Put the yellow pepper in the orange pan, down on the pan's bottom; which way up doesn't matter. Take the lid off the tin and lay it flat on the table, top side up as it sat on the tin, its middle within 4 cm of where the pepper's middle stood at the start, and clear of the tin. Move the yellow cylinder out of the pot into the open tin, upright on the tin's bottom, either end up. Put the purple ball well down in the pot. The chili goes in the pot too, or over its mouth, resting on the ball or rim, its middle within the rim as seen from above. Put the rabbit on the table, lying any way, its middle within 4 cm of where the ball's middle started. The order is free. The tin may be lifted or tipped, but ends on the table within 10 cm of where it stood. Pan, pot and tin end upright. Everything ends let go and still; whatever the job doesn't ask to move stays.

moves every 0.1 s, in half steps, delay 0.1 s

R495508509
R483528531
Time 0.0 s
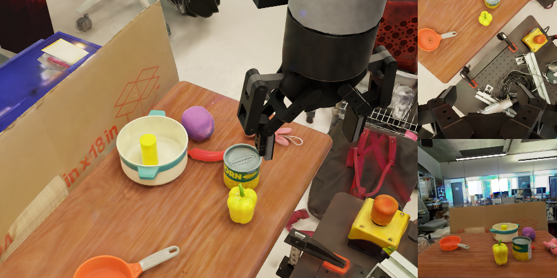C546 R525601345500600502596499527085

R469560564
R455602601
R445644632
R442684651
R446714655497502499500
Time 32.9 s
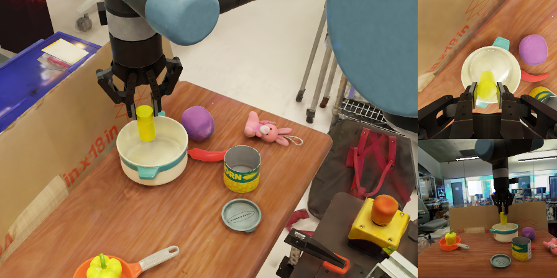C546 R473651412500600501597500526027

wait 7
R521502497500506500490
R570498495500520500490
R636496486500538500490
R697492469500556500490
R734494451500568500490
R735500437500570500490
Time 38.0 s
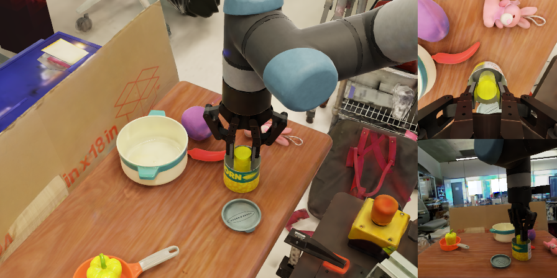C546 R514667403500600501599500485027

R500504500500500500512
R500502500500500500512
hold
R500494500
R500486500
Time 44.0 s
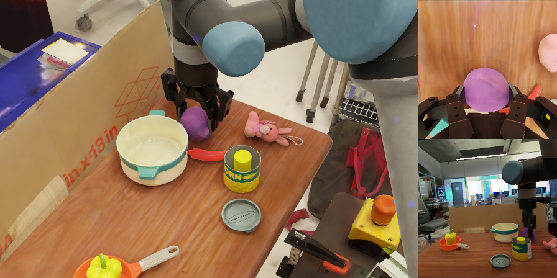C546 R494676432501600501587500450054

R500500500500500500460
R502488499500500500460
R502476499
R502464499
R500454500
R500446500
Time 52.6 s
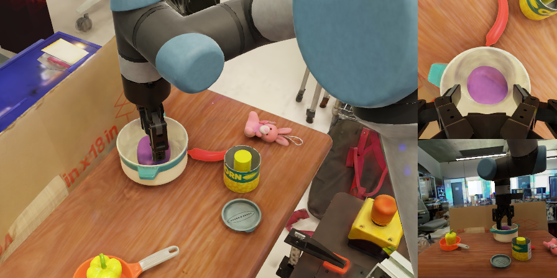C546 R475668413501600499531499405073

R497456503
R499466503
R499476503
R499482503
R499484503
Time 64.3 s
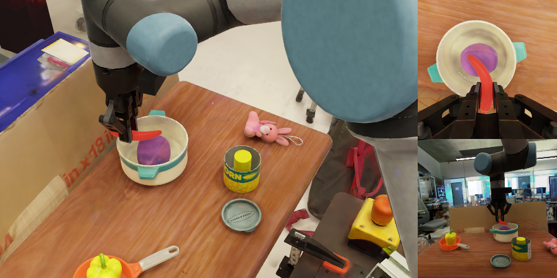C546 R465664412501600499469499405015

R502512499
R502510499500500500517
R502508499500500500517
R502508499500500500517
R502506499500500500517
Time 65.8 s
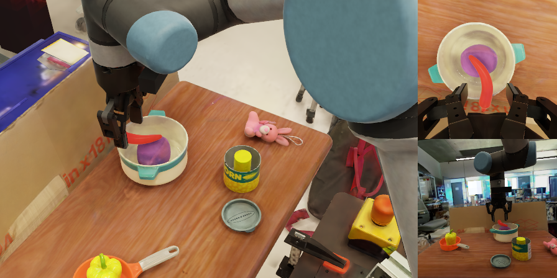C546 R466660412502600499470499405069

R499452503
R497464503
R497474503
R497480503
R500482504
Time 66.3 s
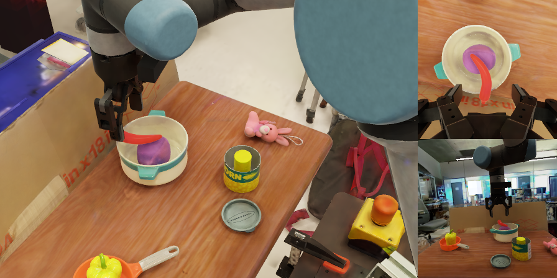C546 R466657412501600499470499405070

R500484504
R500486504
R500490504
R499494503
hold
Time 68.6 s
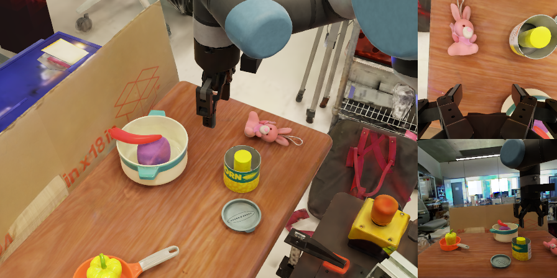C546 R509666429501600499465500406070

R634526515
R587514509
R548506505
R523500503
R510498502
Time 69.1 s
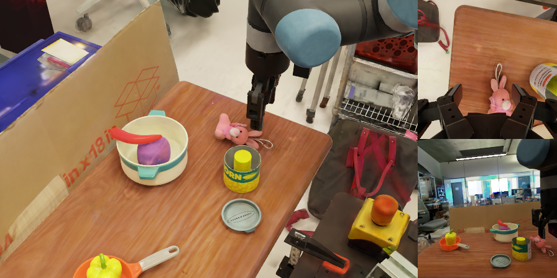C546 R525670431501600499465500406070

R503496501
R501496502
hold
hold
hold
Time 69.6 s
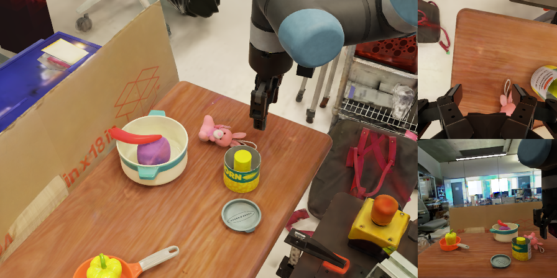C546 R524669431501600500465500406070

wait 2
R455498496
R371494485
R328492473
R346496474
R387500478
R434502485
R465504491
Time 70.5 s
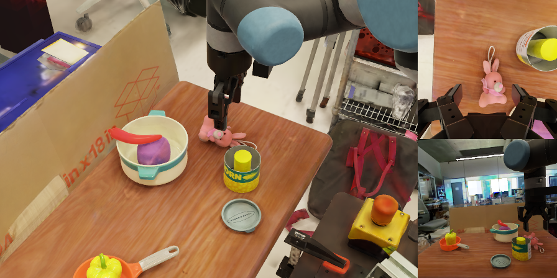C546 R506667428501600500465500406070

R484506494
R492506497
R499504498
R502504499
R504502500
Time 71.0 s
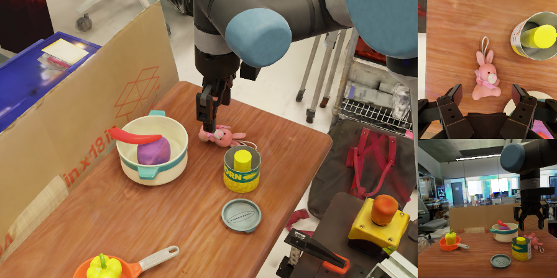C546 R503668428501600499465500406070

R504500500
R504500500
R504500500
R504500500
R503498501
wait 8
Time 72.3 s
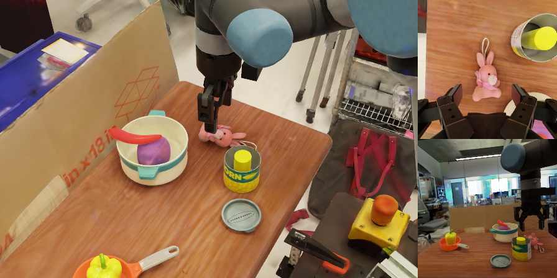C546 R504668428501600499465500406070

R496512502500498500491
R493522503500492500491
R491532504500490500491
R490540502498490501490
R492542501498492501495
R493542499
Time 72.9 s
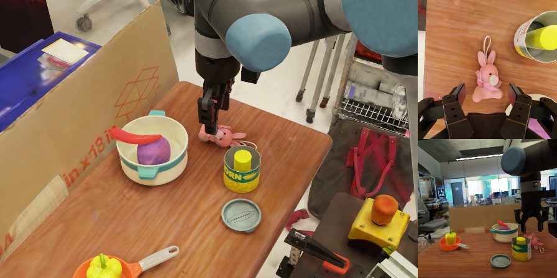C546 R503672428501600500468500405060

R495540498
R497540497
R498538496
R498536496
R498532496
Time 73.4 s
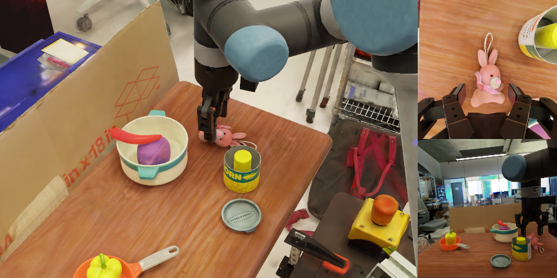C546 R503676429501600500469500405060

R500530496
R500524496
R499522494
R499518494
R500516496
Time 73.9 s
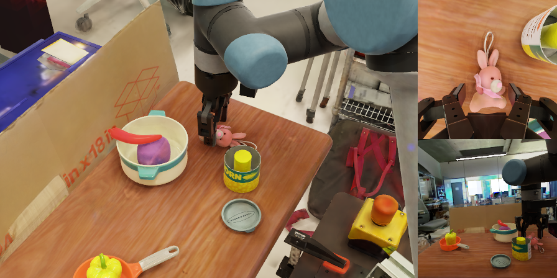C546 R503678429501600500469500405060

R500514496
R498514496499500498460
R498512496500500500460
R500512496500500500460
R499510494
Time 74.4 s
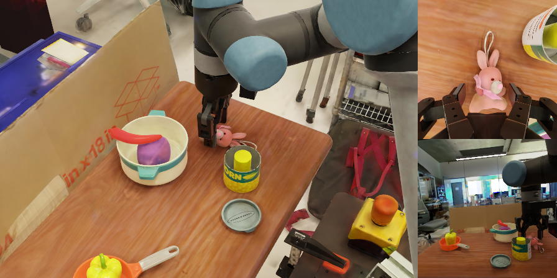C546 R503679429501600500469500405053

R499510494499500498460
R499508494497500499463
R498506496497498499473
R499504498497498499473
R499488498500498500473
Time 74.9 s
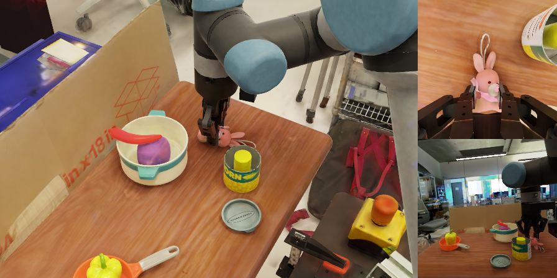C546 R503680428501600500469500405027

R499476498
R499470498
R500472500
R499476503
R499482503
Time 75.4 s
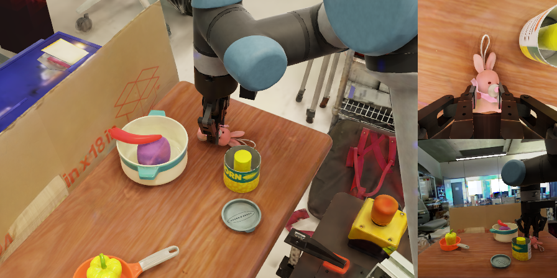C546 R503678428501600499470499405026

R499484503
R498486505
R498486505
R498488505
R500490504
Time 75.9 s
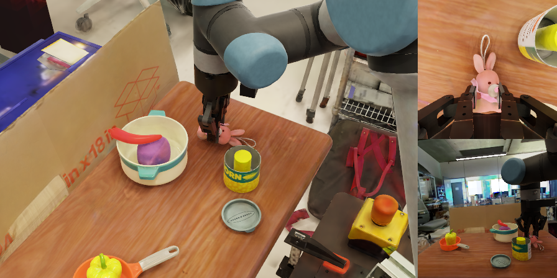C546 R503677428501600499470500405026

R499494503
hold
hold
hold
hold
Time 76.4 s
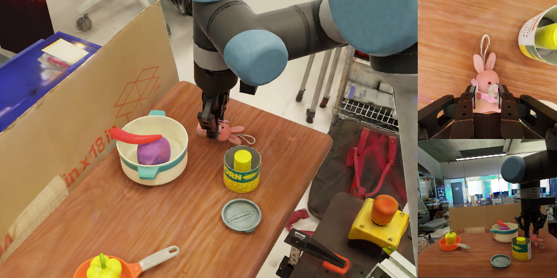C546 R503676428501600500470500405026

hold
R500490500
R500478500
R500466500
R500470500
R500476500
R500486500
R500492500
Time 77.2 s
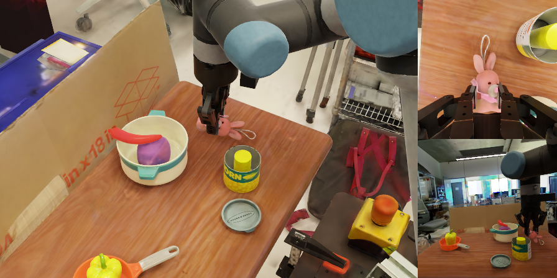C546 R503672428501600500470500405026

R500496500
hold
R498494501500496500490
R492482506500482500490
R482464513500464500490
R471444517500444500490
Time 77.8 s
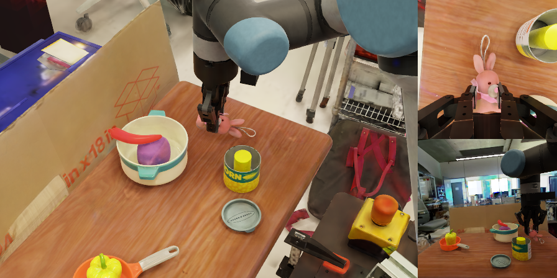C546 R502671429501600500473500404025

R461428522500426500490
R458416523500414500490
R457412521500412500490
R462418517500420500490
R468434512500436500490
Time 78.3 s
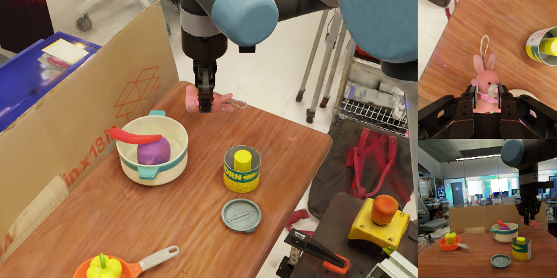C546 R496659432501600500513500401025

R479456507500456500490
R486474504500474500490
R492486501500486500490
R496494500500494500490
hold
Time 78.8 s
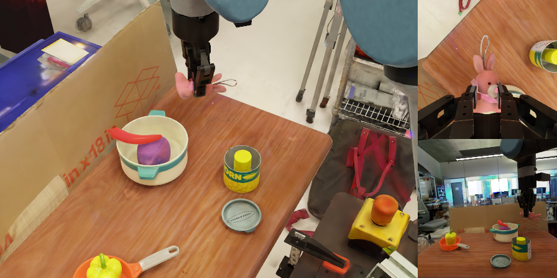C546 R494654433501600500530500405025

hold
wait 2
R500512500
R500524500
R500536500
R500548500
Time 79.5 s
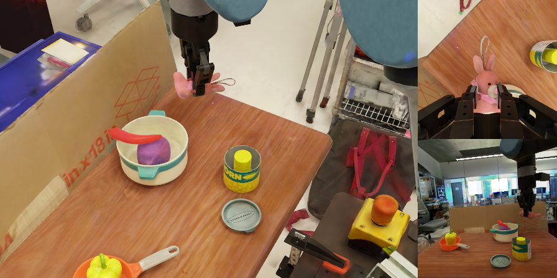C546 R494654433501600501531500405024

R502554499
R502554499
R501556497
R503558497
R503560497
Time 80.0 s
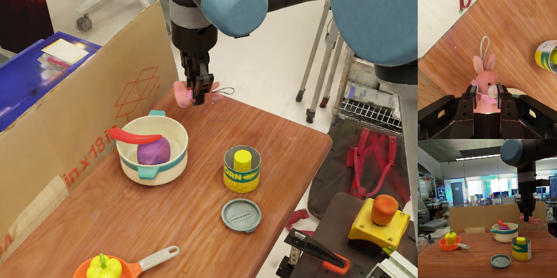C546 R493661433501600501531501405024

R503560497
R503562497
R503558497
R503558497
R503558497
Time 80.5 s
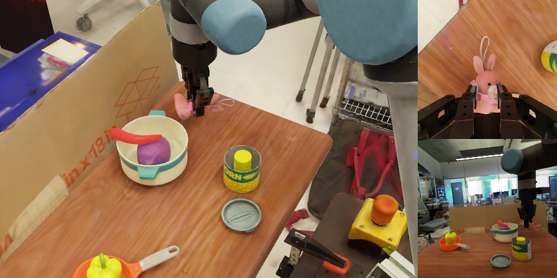C546 R493668433501600501531501405024

R503558497
R503560497
R503560497
R503558497
R503548497
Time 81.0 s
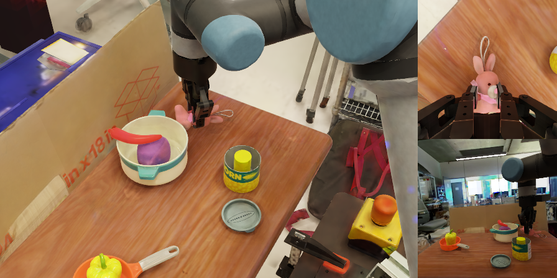C546 R493675433501600501531501405024

R503538497
R503528497
R503522497
R503518497497500499528
R503514497497500499528
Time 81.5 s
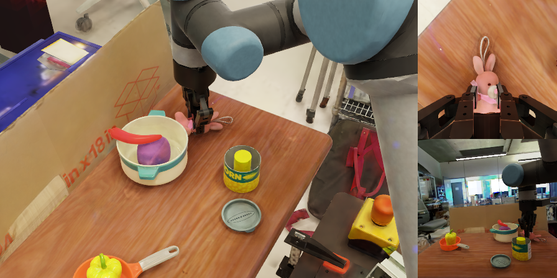C546 R493679433501600501531501405024

R503512497497500499528
R503508497499500498528
R502504499500500500526
R502500499500500500511
R500492500
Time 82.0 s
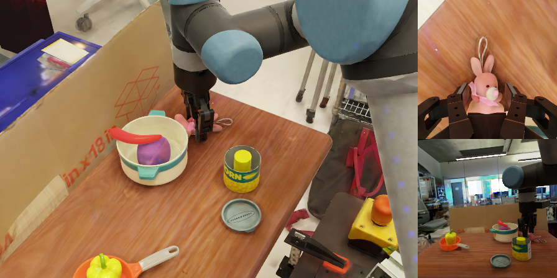C546 R494680432501600500531499405051

R500486500
R500474500500500500534
R501462502500500500534
R499452503500500500534
R500444504503500501534
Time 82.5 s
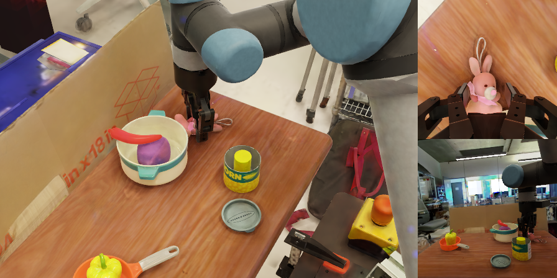C546 R494678432502600499531499405066

R498440505503500501527
R498438505503500501512
R498438505
R498436505
R498436505
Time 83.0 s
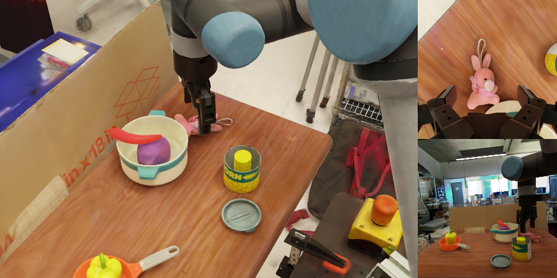C546 R494672432501600499531499405085

R498436505
R498448505
R498462505
R498472505
R498480505
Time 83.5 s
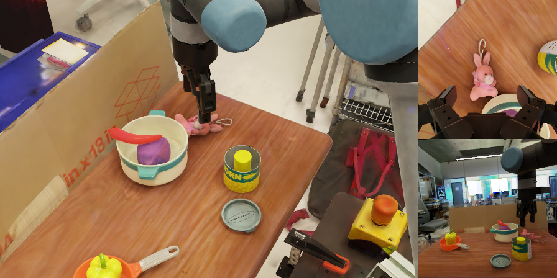C546 R494666432502600499531499405085

R498484505
R498484505
R500486504
R499490503
R501494502
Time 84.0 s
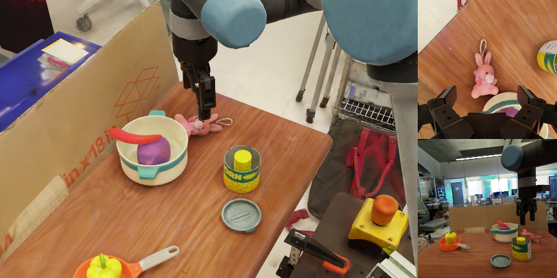C546 R494664432501600500531500405085

hold
hold
hold
hold
hold
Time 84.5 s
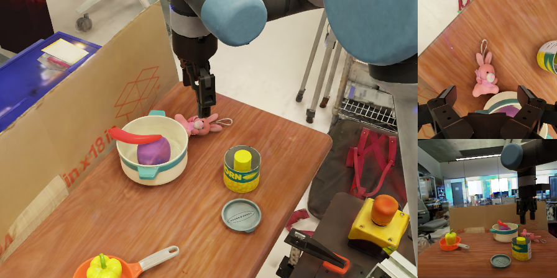C546 R494663433501600500531500405085

hold
hold
hold
hold
hold
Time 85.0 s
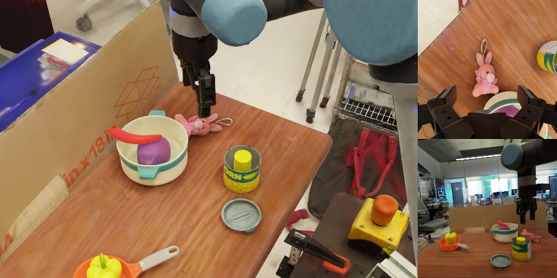C546 R494663433501600500531500405085

hold
hold
hold
hold
hold
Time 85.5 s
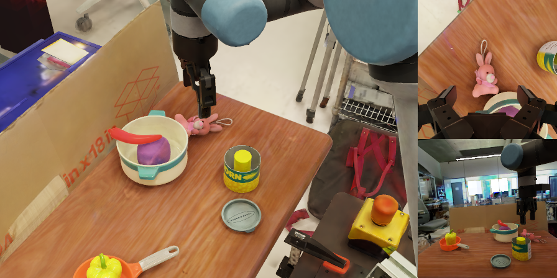C546 R494664433501600500531500405085

done
